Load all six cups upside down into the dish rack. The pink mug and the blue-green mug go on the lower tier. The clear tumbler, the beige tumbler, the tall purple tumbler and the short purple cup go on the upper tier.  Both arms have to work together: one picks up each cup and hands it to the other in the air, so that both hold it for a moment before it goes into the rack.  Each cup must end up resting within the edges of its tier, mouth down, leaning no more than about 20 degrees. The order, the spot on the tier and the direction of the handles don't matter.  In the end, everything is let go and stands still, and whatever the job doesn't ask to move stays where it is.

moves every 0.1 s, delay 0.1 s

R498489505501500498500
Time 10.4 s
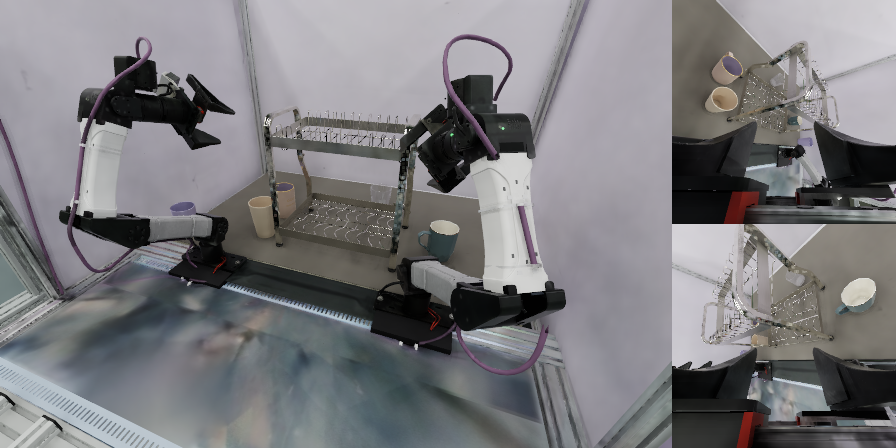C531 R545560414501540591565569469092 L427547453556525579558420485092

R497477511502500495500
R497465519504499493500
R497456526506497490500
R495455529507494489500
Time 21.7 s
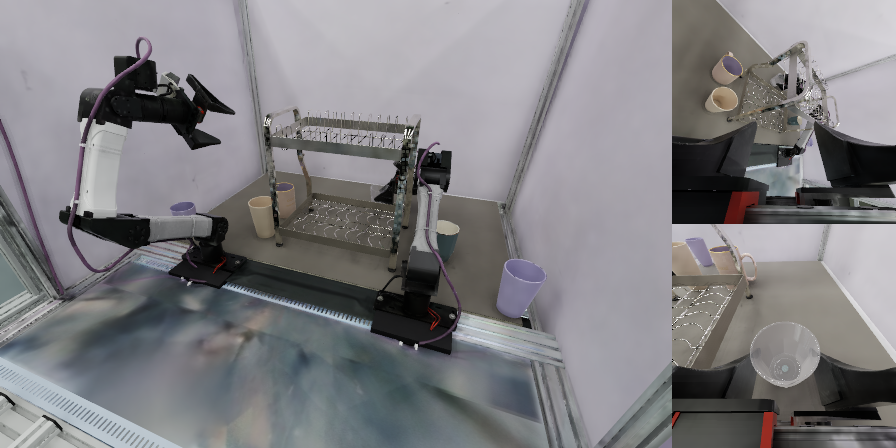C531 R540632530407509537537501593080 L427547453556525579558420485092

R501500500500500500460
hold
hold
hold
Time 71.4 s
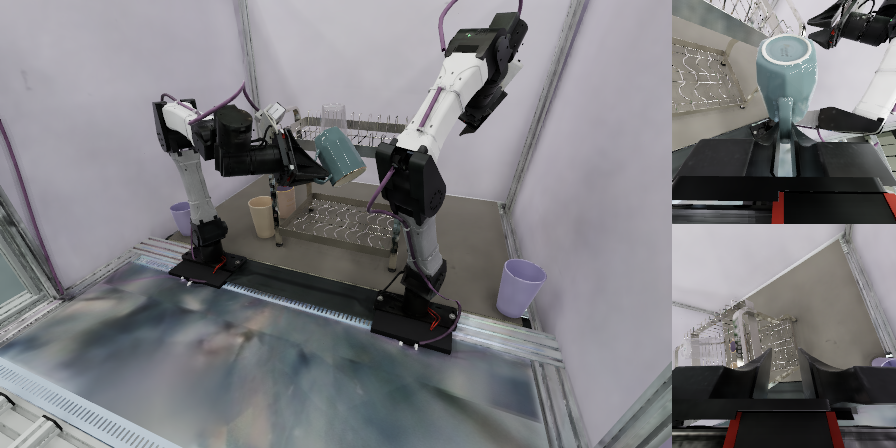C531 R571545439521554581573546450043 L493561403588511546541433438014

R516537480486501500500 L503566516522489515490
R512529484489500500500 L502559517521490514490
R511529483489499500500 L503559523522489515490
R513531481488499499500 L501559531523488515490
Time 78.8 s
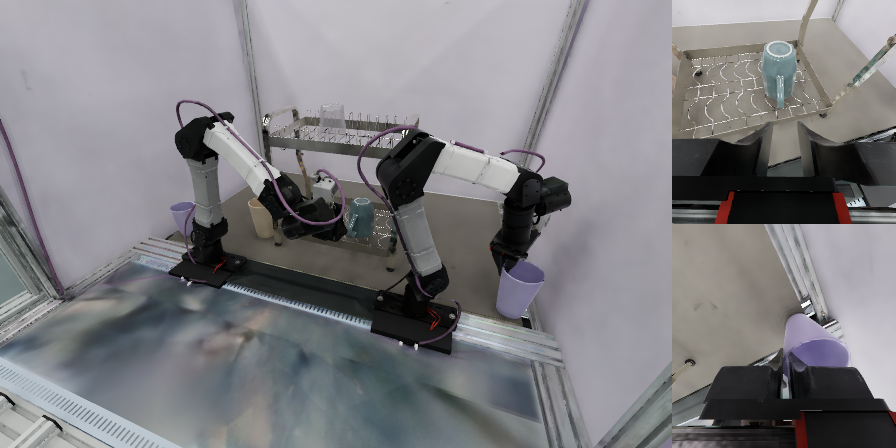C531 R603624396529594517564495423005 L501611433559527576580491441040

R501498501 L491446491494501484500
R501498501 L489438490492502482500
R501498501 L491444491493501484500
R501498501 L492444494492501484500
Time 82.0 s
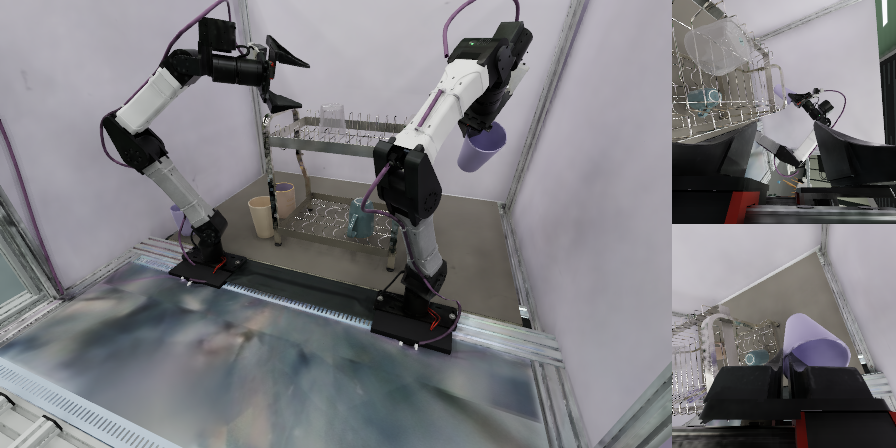C531 R579548438531554578577534446005 L479523453590515542526406477091

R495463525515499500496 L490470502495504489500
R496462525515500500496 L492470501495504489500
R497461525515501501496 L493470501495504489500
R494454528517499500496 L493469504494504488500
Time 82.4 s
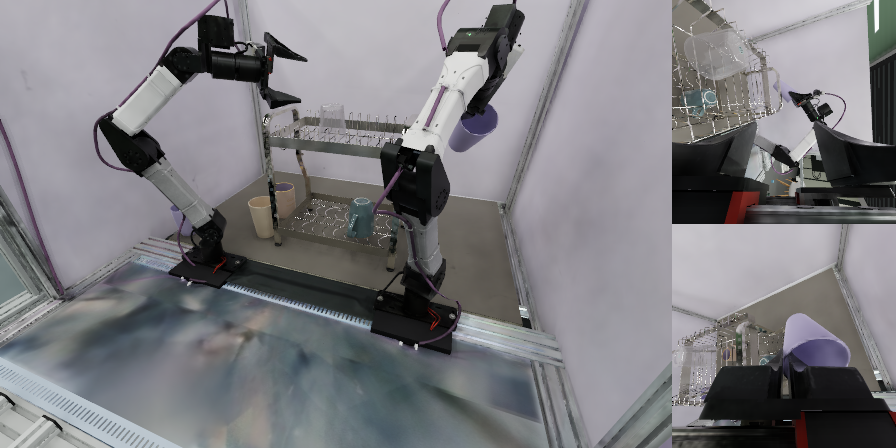C531 R574538444526544586579541455005 L478520457590513541522404481091

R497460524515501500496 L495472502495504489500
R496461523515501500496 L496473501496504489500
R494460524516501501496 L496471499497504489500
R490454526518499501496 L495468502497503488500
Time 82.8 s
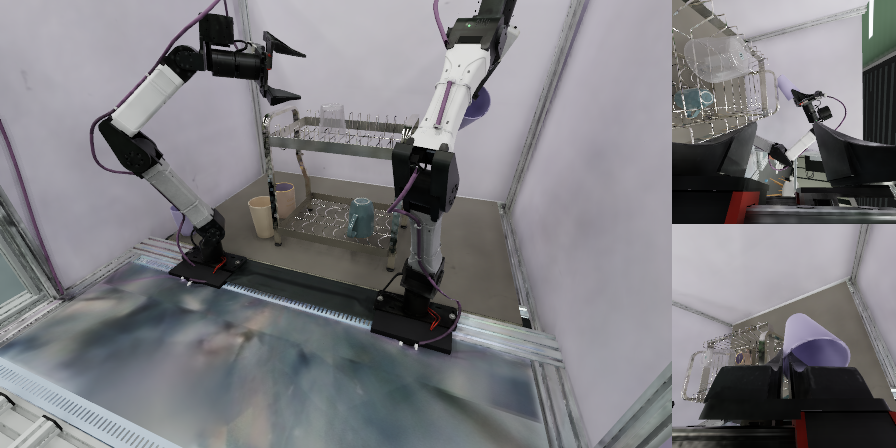C531 R570528450522534591581546463005 L478519460591513540520403486091

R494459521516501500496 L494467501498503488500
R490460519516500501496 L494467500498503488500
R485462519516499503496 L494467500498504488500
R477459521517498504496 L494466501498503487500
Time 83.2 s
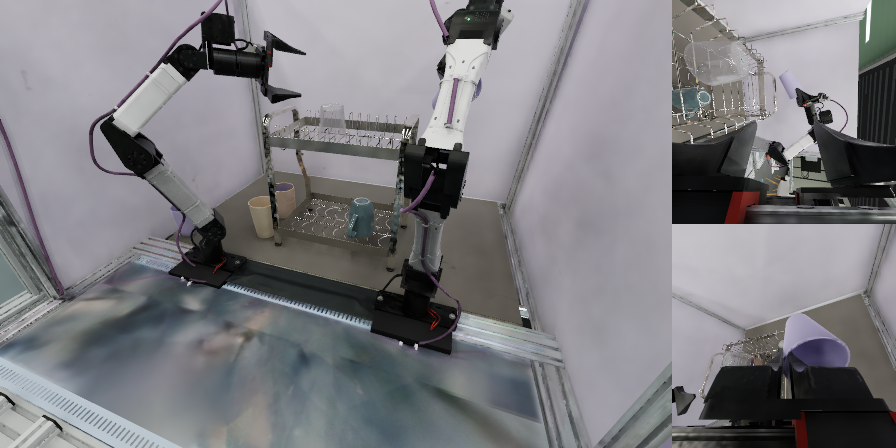C531 R565519455517523596582550473005 L477518463591513539518402490091

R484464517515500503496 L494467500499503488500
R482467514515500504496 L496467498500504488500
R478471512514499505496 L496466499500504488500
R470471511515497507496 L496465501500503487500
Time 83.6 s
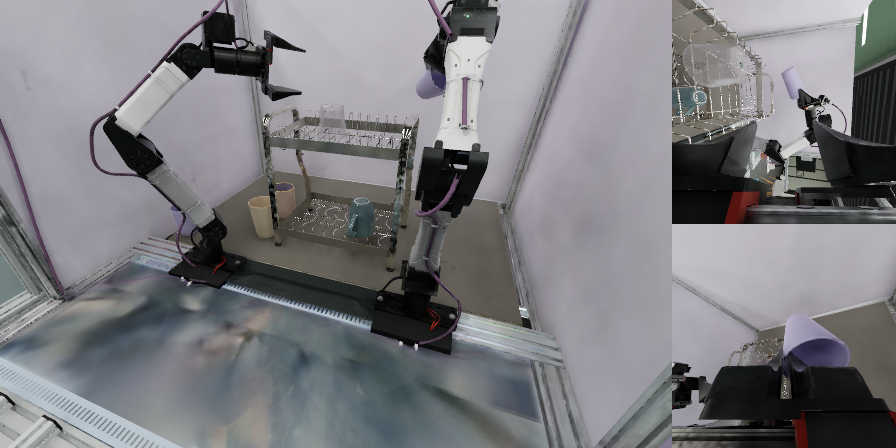C531 R555512458510514599583554484005 L477517466591512539516402493091

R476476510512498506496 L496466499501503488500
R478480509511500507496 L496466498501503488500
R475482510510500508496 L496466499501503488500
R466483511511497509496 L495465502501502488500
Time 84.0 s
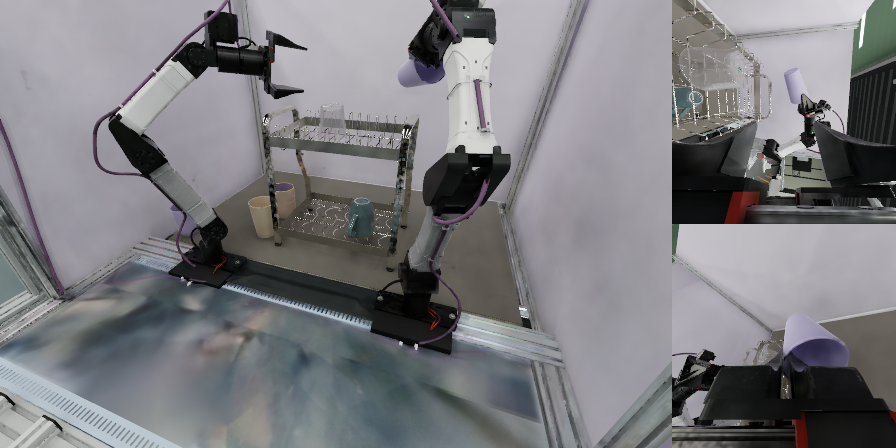C531 R544507458500505600581558497005 L479516469592512538515401496091

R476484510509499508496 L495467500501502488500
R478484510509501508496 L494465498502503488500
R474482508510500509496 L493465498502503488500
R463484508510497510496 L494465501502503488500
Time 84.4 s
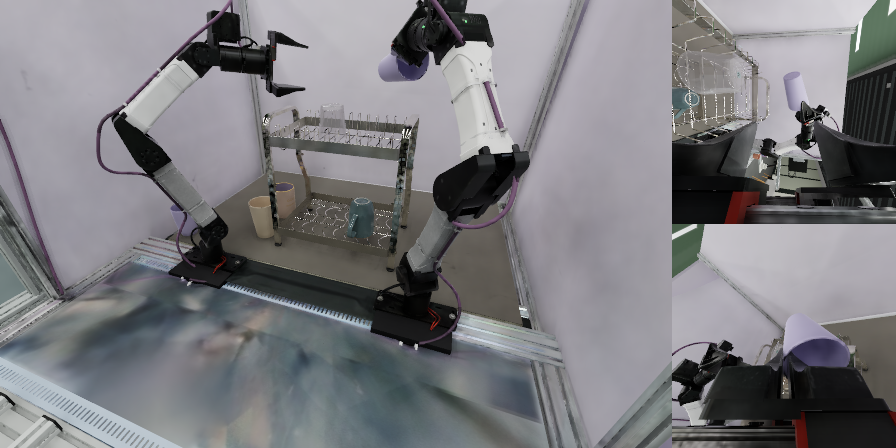C531 R533504458492499600579561507005 L479515472592511538513401499091

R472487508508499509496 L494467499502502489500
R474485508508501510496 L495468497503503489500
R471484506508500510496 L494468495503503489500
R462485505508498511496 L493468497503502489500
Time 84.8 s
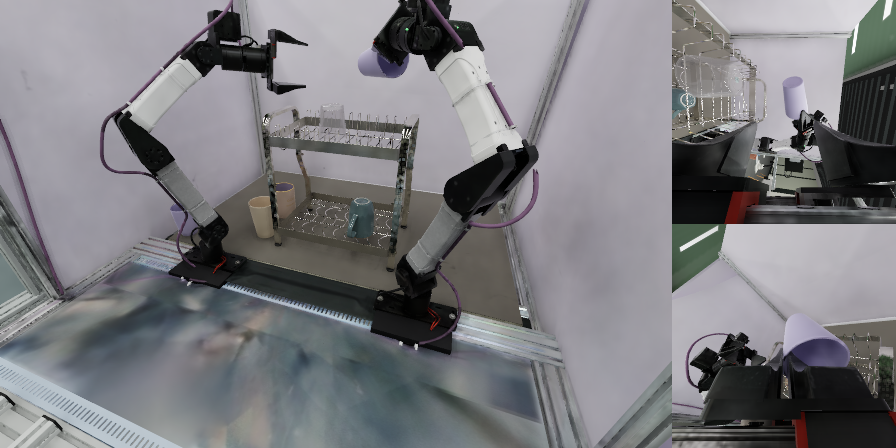C531 R521502458484493598575564517005 L479514474592510537510401502091

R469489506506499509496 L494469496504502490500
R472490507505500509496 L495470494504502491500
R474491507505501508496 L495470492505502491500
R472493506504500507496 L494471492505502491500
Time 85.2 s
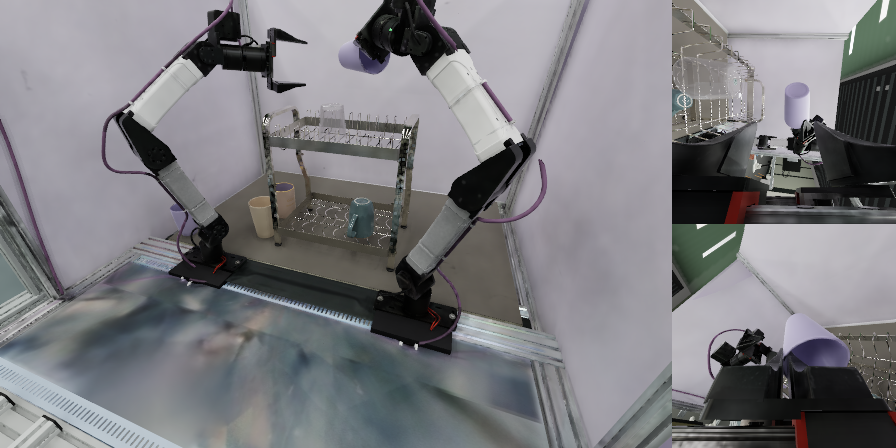C531 R511499457478487597570567525005 L479513476592509537509400503091

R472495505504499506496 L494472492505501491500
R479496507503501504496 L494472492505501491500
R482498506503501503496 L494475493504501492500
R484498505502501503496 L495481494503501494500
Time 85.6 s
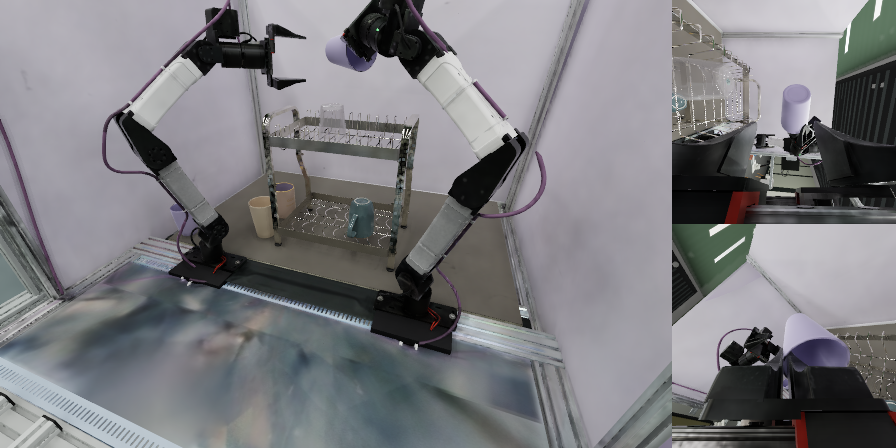C531 R504497457476483596566570529005 L478510475593505537505400501091

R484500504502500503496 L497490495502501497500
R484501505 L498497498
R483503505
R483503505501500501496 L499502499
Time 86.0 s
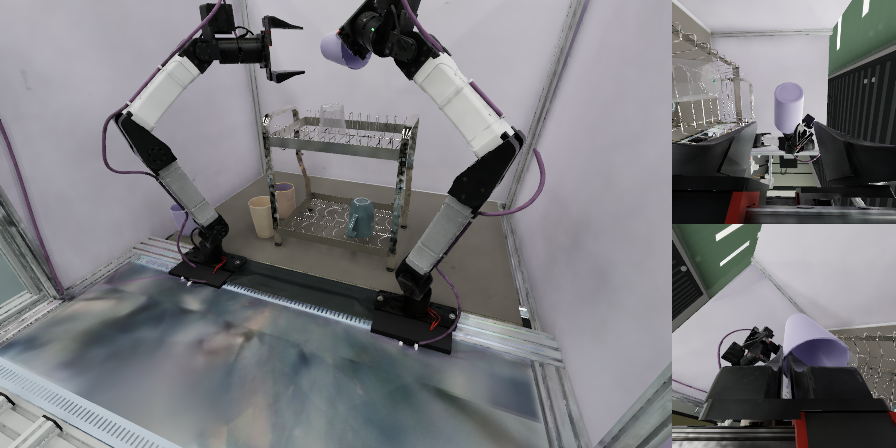C531 R502496456476481595564571531005 L478506474593500536501400499091

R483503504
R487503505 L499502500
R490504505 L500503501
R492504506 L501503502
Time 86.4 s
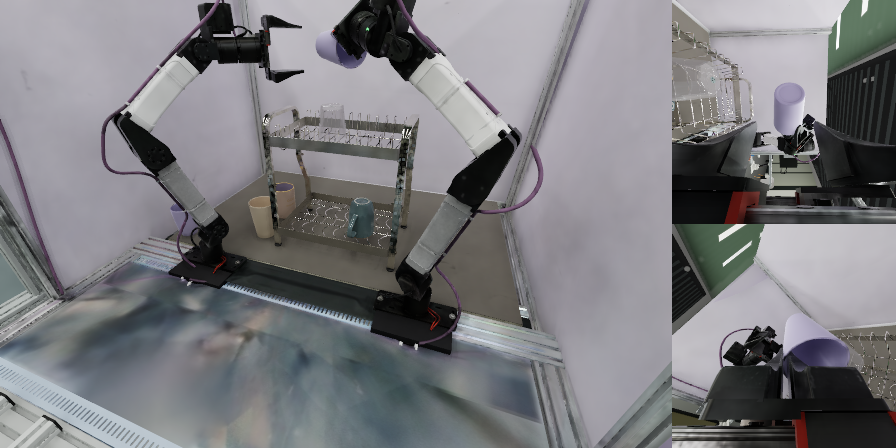C531 R499495456475480595563571532005 L477505473593499536500400498091

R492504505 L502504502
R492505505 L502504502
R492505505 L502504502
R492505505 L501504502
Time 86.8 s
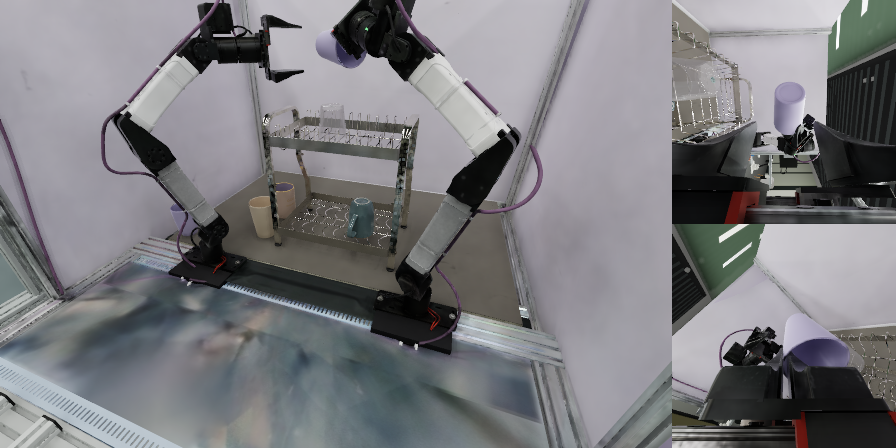C531 R499495456476479595563571532005 L477505473593499536500400498091

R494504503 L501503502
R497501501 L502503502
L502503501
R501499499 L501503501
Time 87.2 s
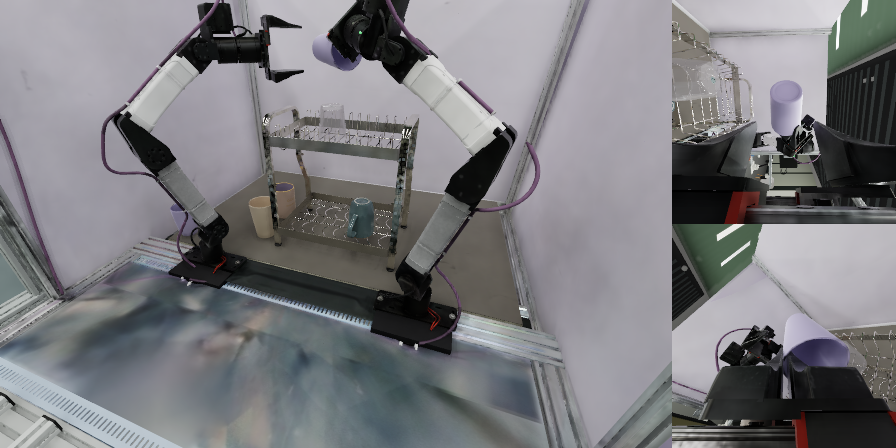C531 R496497457476480595563571531005 L477505473593499536500400498091

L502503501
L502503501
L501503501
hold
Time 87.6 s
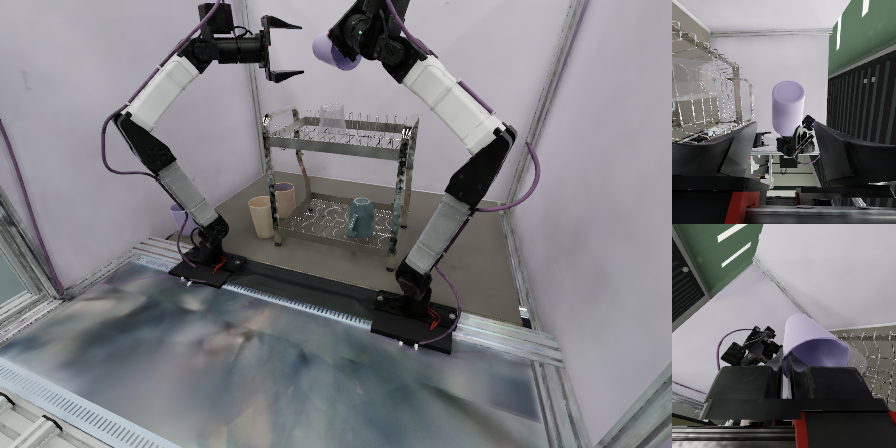C531 R497497457476480595563571531005 L477506474593500536501400499091

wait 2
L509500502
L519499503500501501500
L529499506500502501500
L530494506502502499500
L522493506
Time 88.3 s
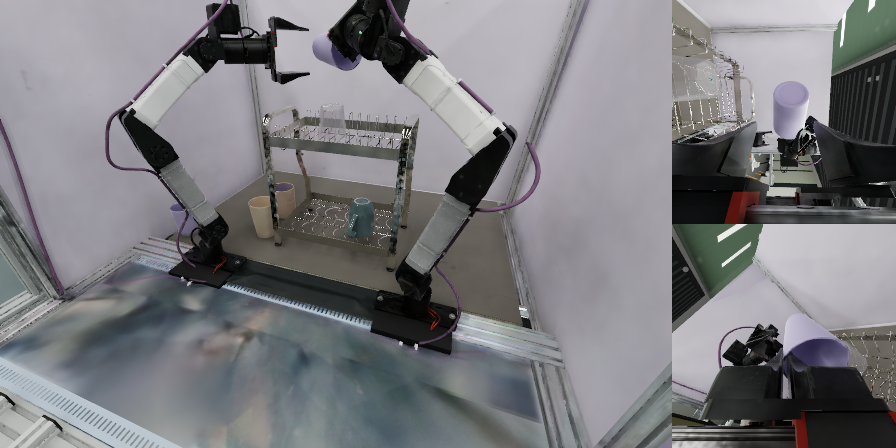C531 R497497457476479595563571531005 L483507474594503533503400500091

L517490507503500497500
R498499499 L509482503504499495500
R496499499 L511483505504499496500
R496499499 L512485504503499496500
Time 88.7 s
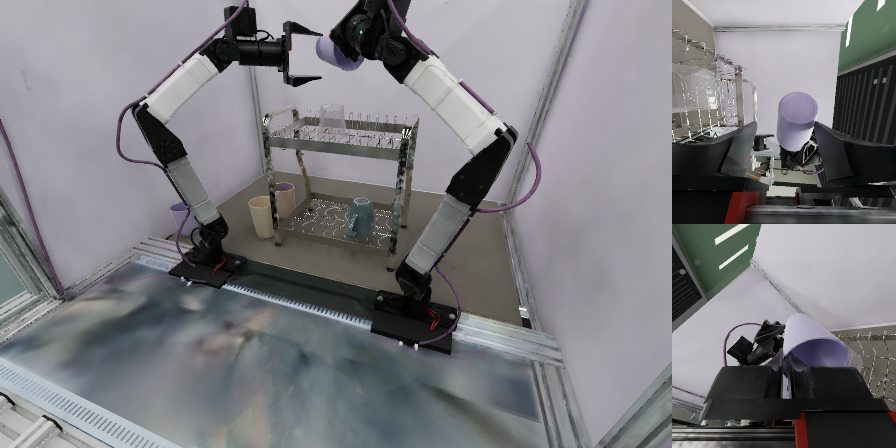C531 R498497457479480596564571529005 L489509477594505533505400500091

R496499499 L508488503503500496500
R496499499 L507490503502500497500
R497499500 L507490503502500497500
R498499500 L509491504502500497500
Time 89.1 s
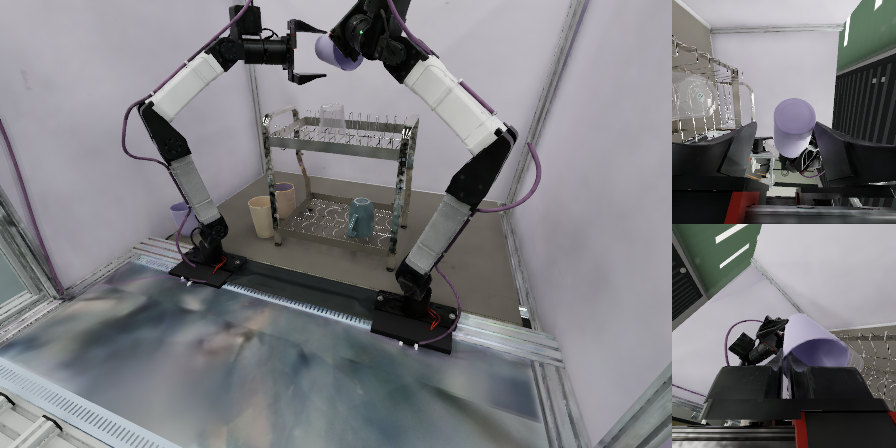C531 R498497457477480595564571530005 L492508478594504533504400499091

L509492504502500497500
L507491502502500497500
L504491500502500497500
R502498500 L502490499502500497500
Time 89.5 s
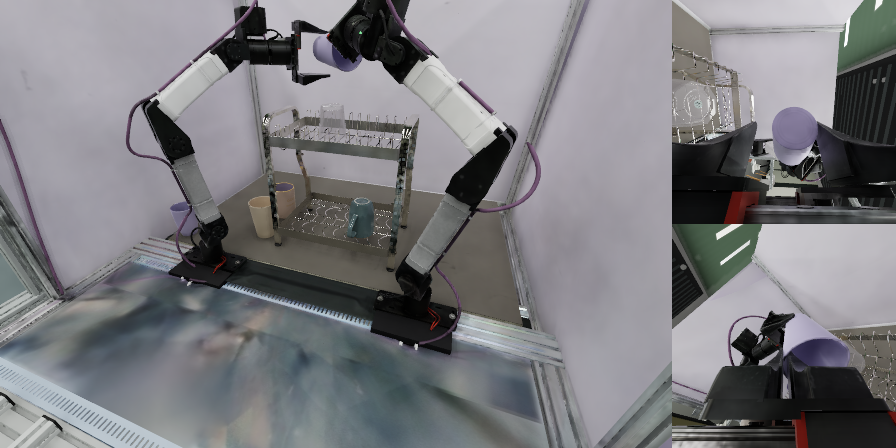C531 R496497457476480595564570531005 L495508480594504533504400499091

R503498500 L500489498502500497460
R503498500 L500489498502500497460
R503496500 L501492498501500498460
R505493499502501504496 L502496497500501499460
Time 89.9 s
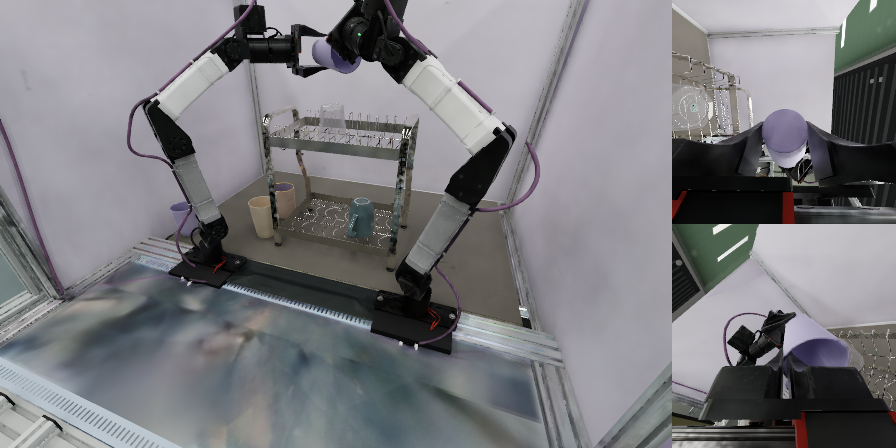C531 R496499458475482595565569530005 L495506480594502534503400498065

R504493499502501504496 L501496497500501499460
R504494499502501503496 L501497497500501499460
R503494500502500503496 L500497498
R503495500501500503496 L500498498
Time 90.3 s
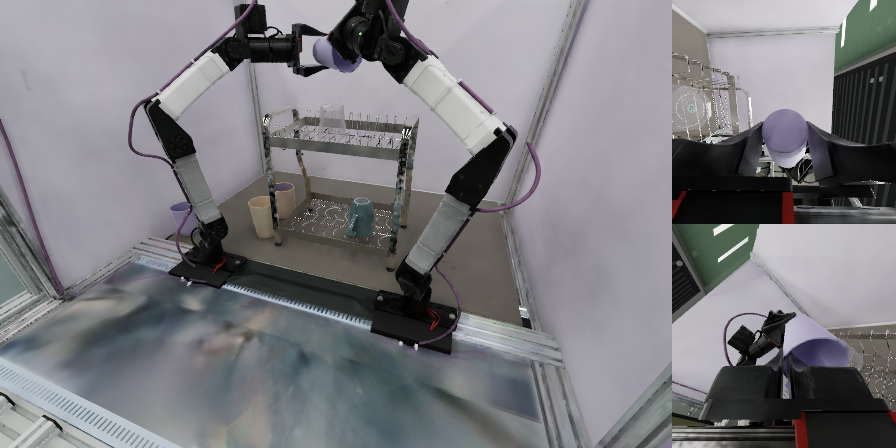C531 R496498457475481595565569531005 L495506480594501534502400497065

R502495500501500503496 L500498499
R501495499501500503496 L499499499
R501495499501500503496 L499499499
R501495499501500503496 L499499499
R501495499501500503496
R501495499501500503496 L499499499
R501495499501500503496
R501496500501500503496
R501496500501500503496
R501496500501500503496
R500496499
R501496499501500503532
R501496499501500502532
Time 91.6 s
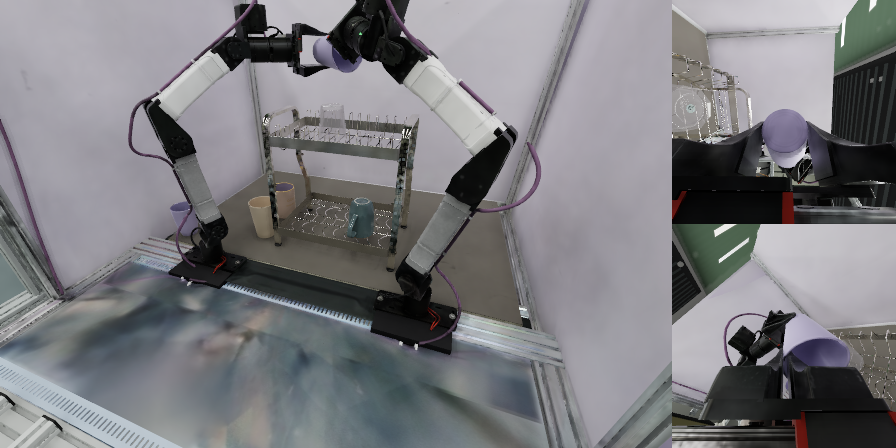C531 R496497457476480595564570531007 L495506480594501534502400498065

R501501500500500499526
R497518503496501490500
R496522504495501487500 L499504501
R496522503495501487500 L499504501
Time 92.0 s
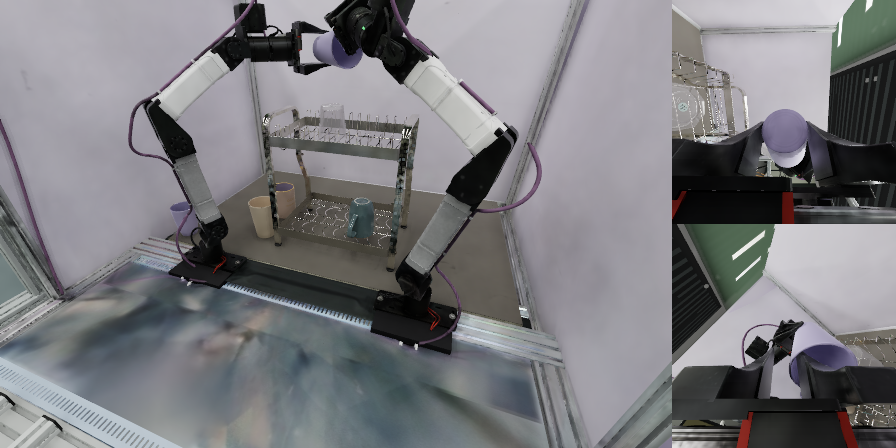C531 R498491456478472594554576535036 L495505480594499533500400499065

R496522503495501487500 L499504501
R496522503495501488500 L500504501
R496520503495501489500 L499504501
R500518495495500491500 L493503511501499502490
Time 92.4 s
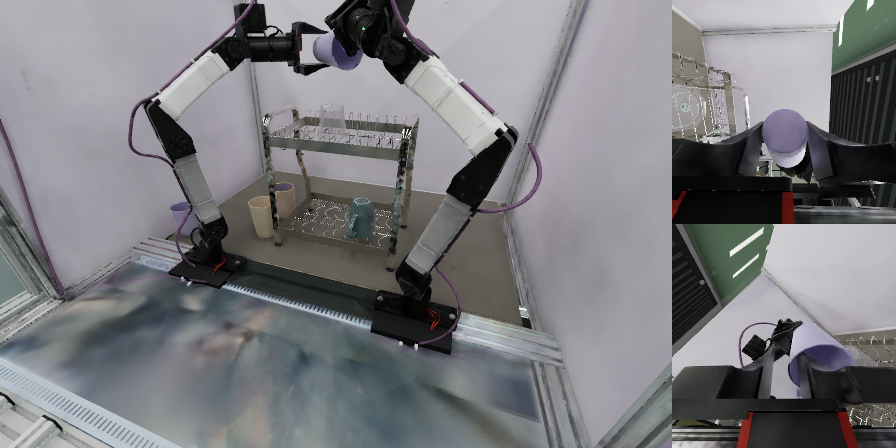C531 R498492456477474594558574535036 L495505480594500533501400498065

R505515488496500493500 L486502522502499502490
R509511482496500496500 L481500521509499504490
R512508479497501497500 L480496516515499506490
R511507482497502497500 L485492500521501508490
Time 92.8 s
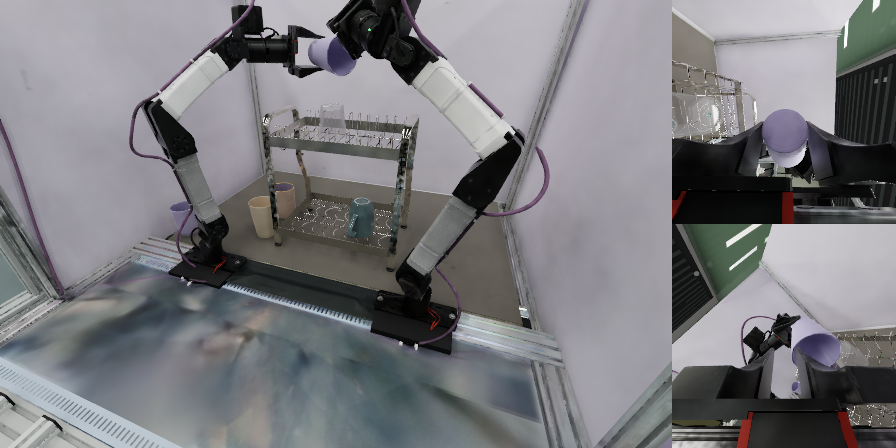C531 R500493452475475594560572535036 L491508486593504535506400494065

R508511486496502496500 L486488492524501508490
R505512489496503495540 L488490490526500509490
R504512490496502495540 L490495491525498511490
R501510492496502495533 L491496490526498511490
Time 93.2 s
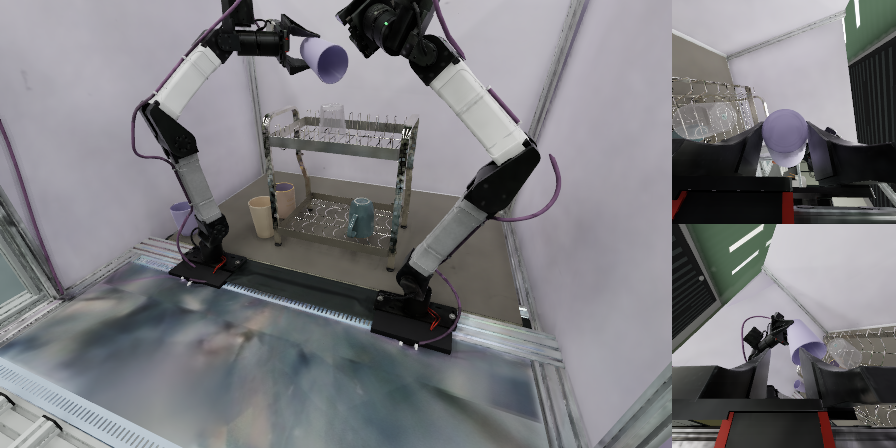C531 R505492445476475594559573535061 L486505483594504534514405471065

R502506494497503495506 L491495490526497511490
R501504495497503495500 L492498493526496512490
R502500495498502496500 L491498494526495512490
R503497495498502498500 L492498496526495511490
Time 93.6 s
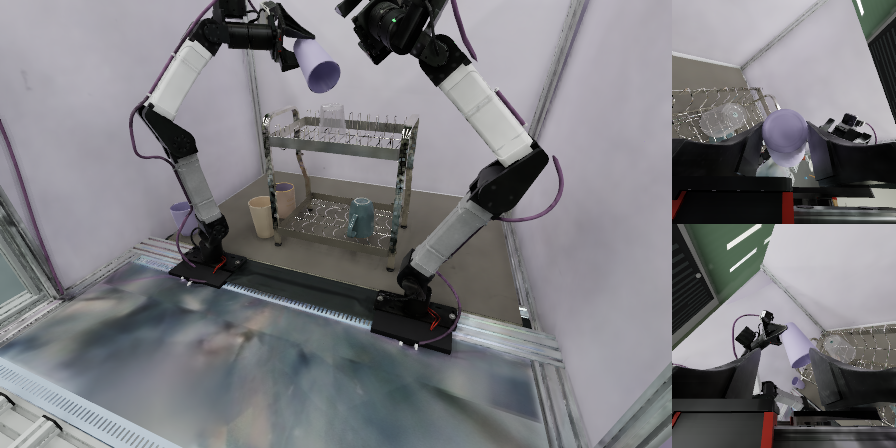C531 R507492441476476594560572534080 L483504477594505534523418447065

R504495495 L492500498525495512490
R502496495 L492501499525495512490
R502497495 L491499499526495511490
R502497496 L492500500526495511490
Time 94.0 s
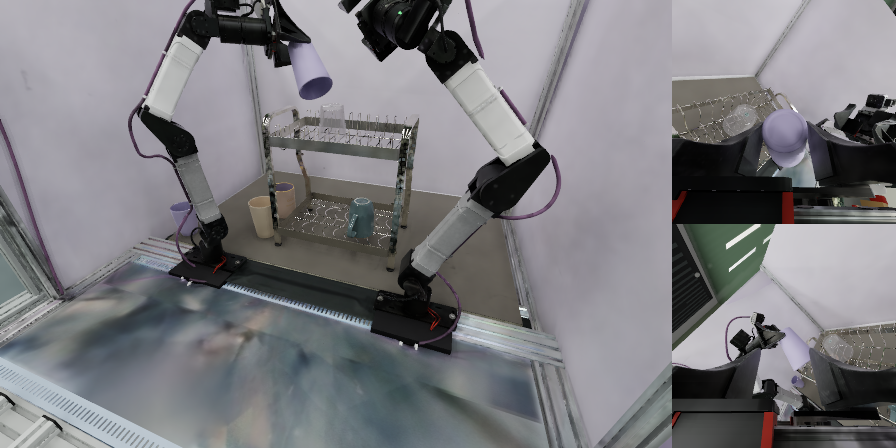C531 R508491439476477594561572533080 L480504473593507535531435430065

R502496496 L492501501526494512490
R503496497498501499500 L491499503525494511490
R503495497 L492498505524494510490
R501497498 L496504511521494510490
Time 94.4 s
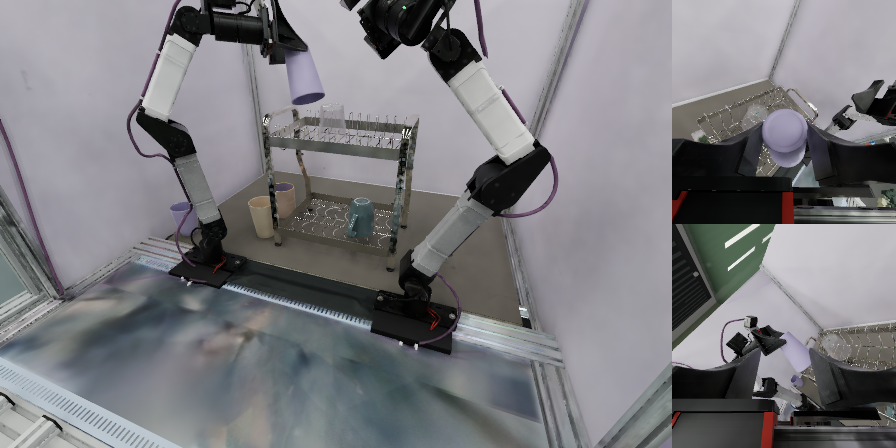C531 R510489437476477594561572533080 L478505469593509536537463415065

R496503500498501497500 L499507513519494509490
R492505501498500496500 L502509514517495508490
R492505501499500497500 L504511515515495507490
R492504501499500497500 L506507515513496504490
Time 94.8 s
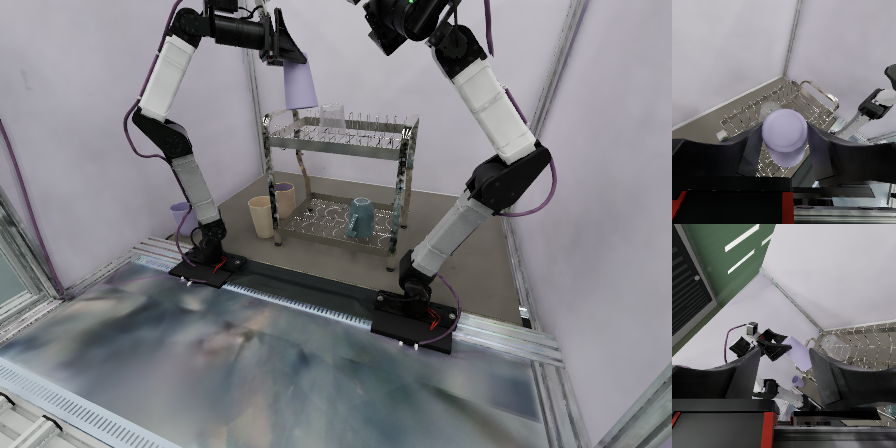C531 R512488437477478595560573532080 L477511471591515540542484411065

R492505501499500497500 L507505515511496502490
R492504501 L507504514509496500490
R493504501 L507504513508496499490
R495503501 L507505512507497498490
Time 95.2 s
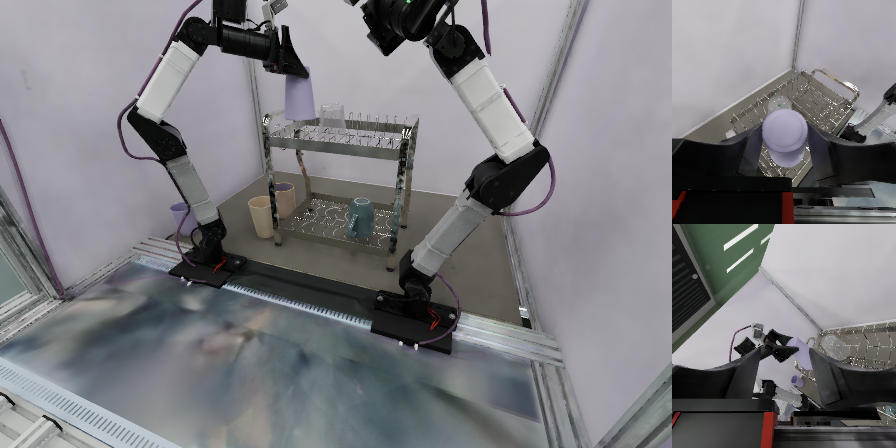C531 R510489437477479595562572531080 L478518473589520542543497410065

R500501500 L507504512506497497490
R502500499 L506505511505497496490
R503499499 L507511510503497498490
R503498499 L507516509502497498490
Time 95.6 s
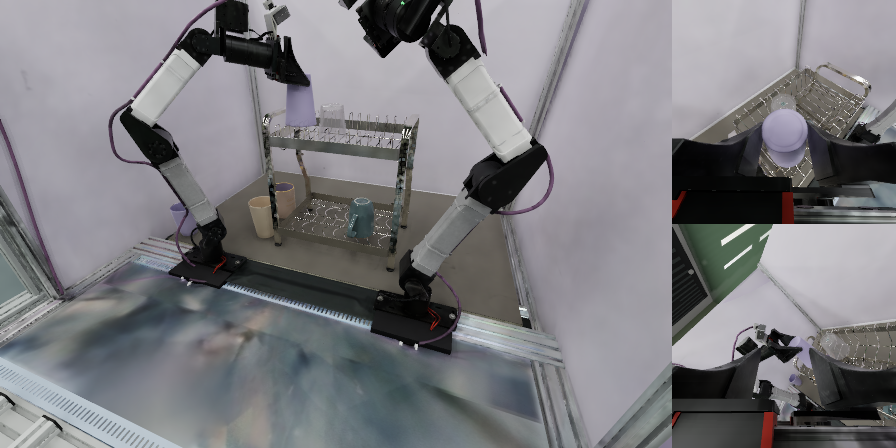C531 R509489437476480595563571531080 L479523475588519543543503410065

R503498500 L506513508501497497490
R503498500 L504509507501497495490
R503498500 L502504505500497494490
R502499500 L502503505500497494490
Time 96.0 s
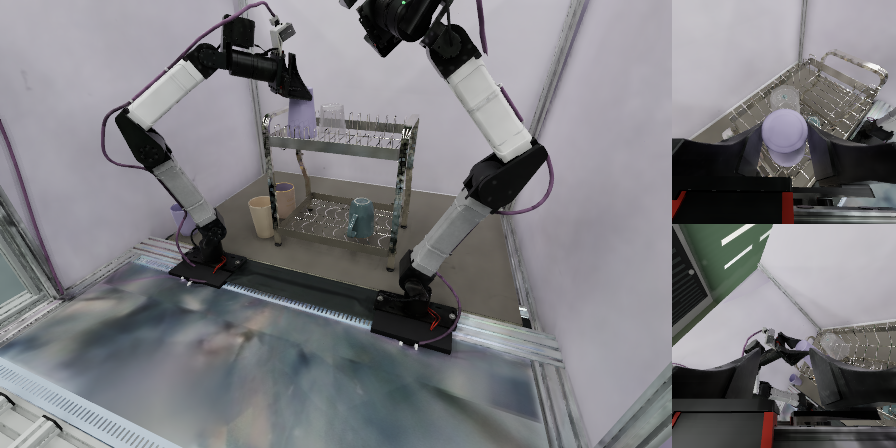C531 R509489437476479595563571531080 L480530476588521544543506410065

L503503505499497495490
L504502505498497495490
L504502505498497496490
L504503505498497496490
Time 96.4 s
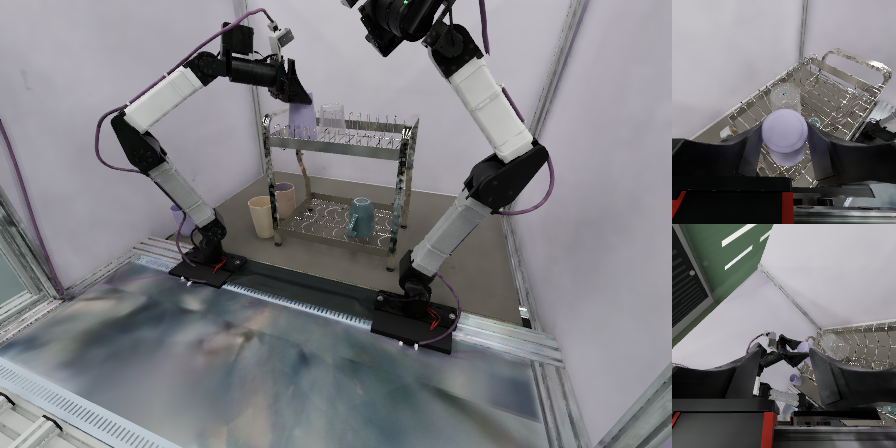C531 R510489437476479595563572531080 L479533476588519544544507410065

L503503504498498496490
L503504504498498496490
L504503504497498497490
L505503505497498498490
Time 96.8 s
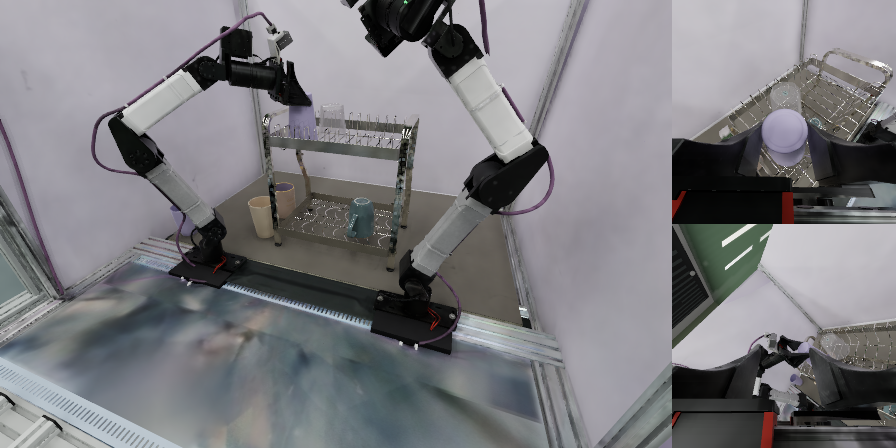C531 R510489437476479595562572531080 L479533476588517544544507410065

L505503505496498498490
L506503505496498498490
L506503505496498498490
L506503505497498498490
L505503504497498499490
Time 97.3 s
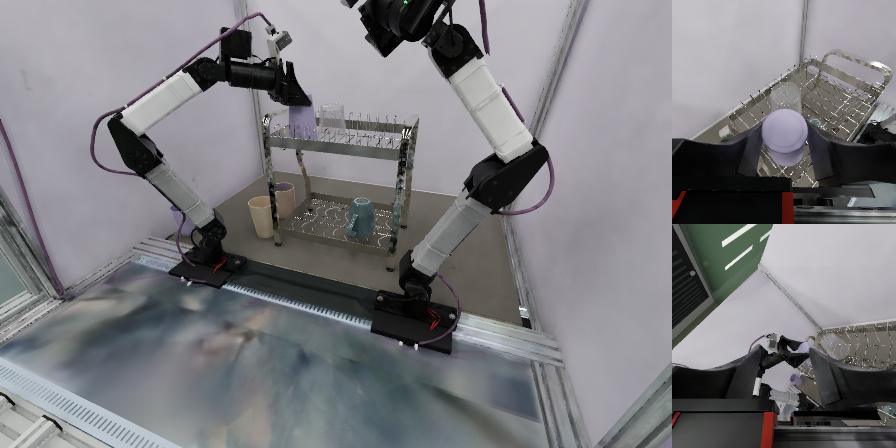C531 R510489437476479595562572531080 L479533476588516545544506411065

L505503503497498499490
L503503503
L502502502
L501502501
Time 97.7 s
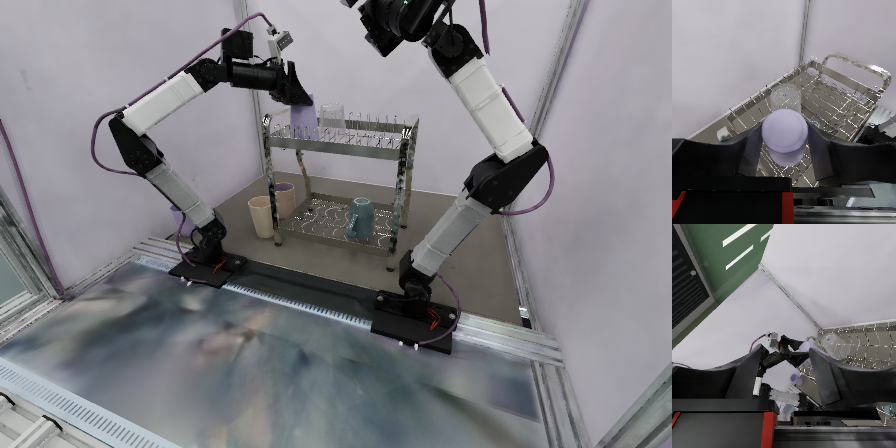C531 R510489437476479595562572532080 L480533476588515545545504411065

L500503501
L500503500
L500503500
L500503500
L500503500
L499502500
L499502500
L499502500
L500502500500500501520
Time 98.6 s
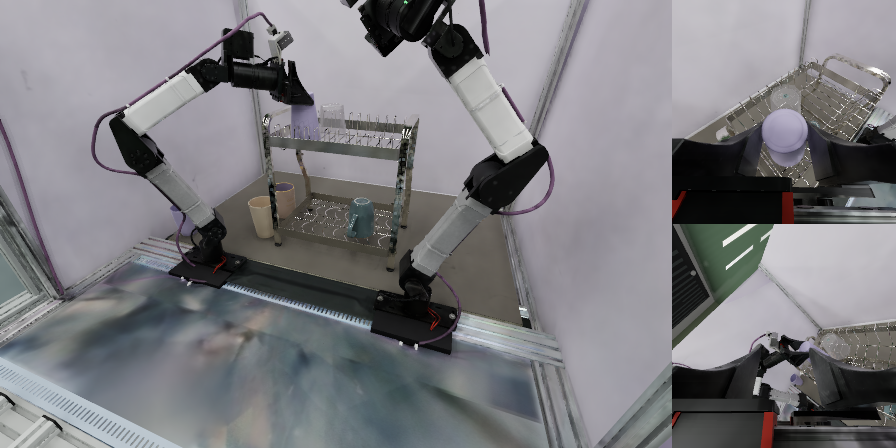C531 R510489437476479595562572532080 L480533477588515545546503411065

L500503500500500501520
L499502500500500501519
L499498499
L498492499
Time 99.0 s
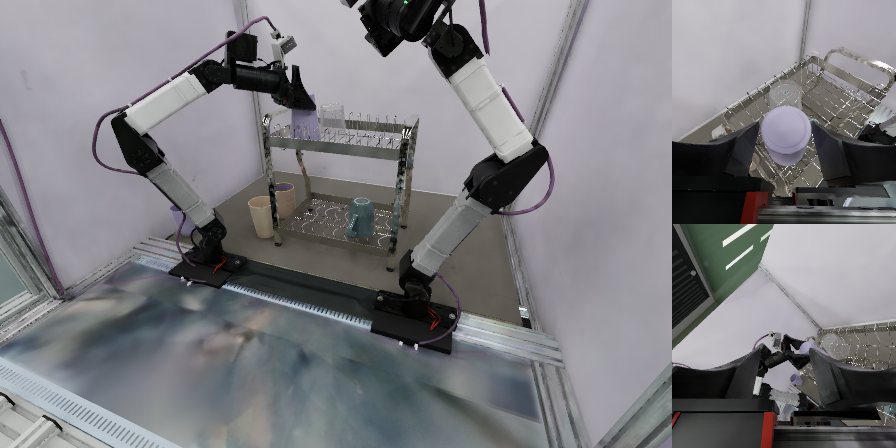C531 R510489437476479595562572532080 L481536477587519545546503411084

L498491499502500497500
L498490499502501497500
L498491499502501498500
L498491499502501498500
L493479497502500498500
L488467494502500497500
L480458495500498498500
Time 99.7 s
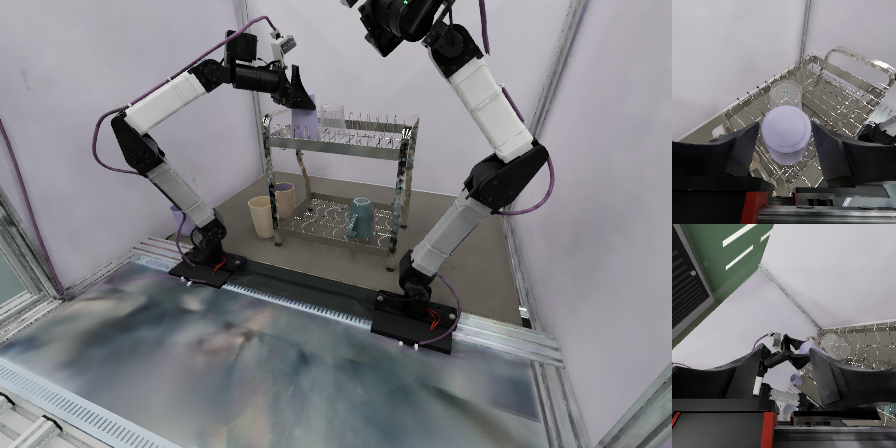C531 R510489437476479595562572532080 L480534477587518545546503411084

L476463496498497500500
L480482499496497504500
L474498506492493506500
L469508512489490508500
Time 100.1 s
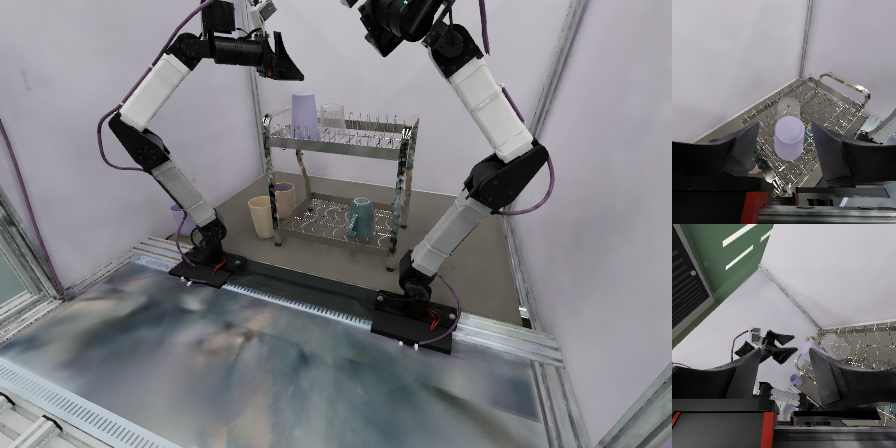C531 R510489437476479595562572532080 L473517475587510548548502412084

L462506514487489507500
L460511515485487506460
L461519514483487506460
L472525509484491507470
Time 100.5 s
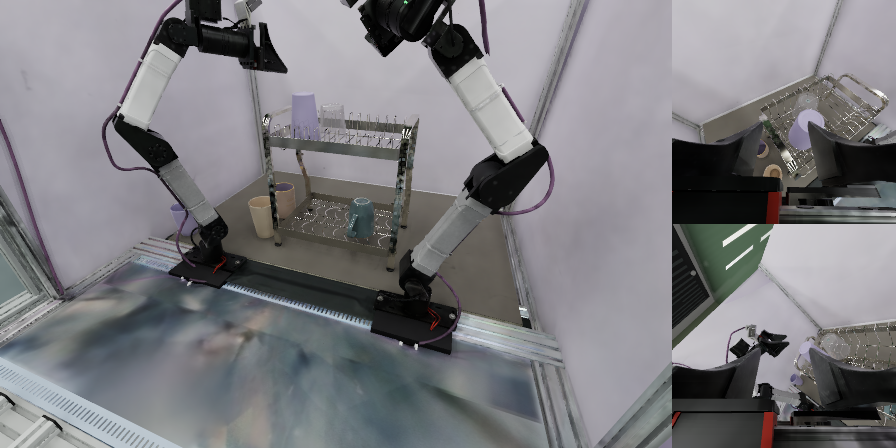C531 R510489437476479595562572532080 L459515482578516561562497422059

L475530511483491507500
L476531512483490506500
L482530513484492506500
L483533514483491506500
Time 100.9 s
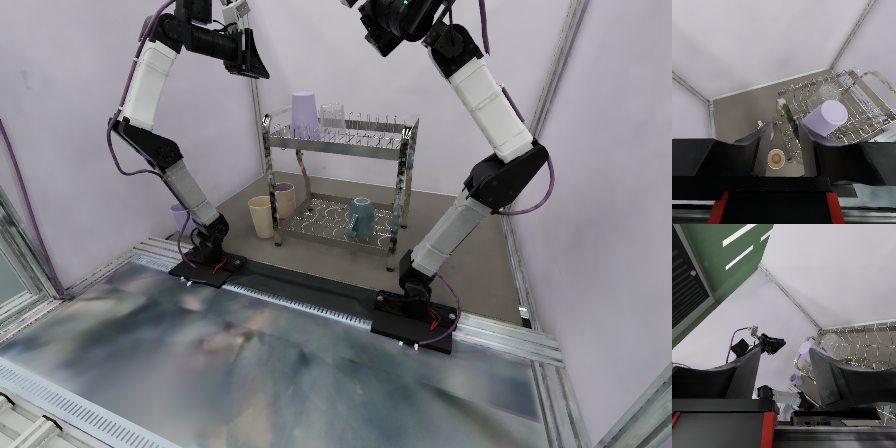C531 R510489437476479595562572532080 L448520488566527570574491433043

L483534515483491505500
L484531513485492504500
L485535515484491504500
L487542517481491505500
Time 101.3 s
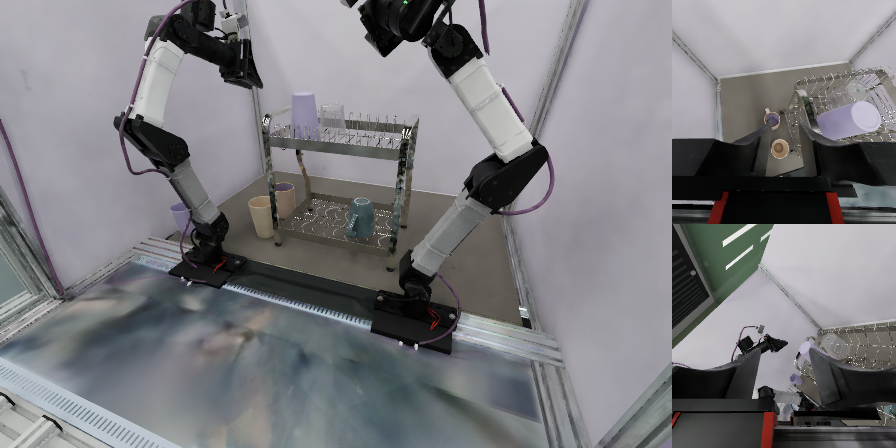C531 R510489437476479595562572532080 L441527494555538574583488445043

L489541517482491505500
L489545519481490505500
L489547518481490505500
L489546518482489505500
